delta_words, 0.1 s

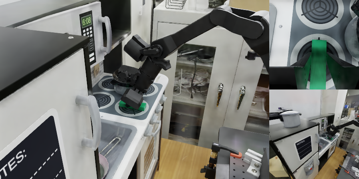R -17 459 711, -44 89 15, 28 -2 96, 25. Camera 477, 0 50 87, 100 0 0

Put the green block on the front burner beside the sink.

R right 0 tipaway 0 open 26
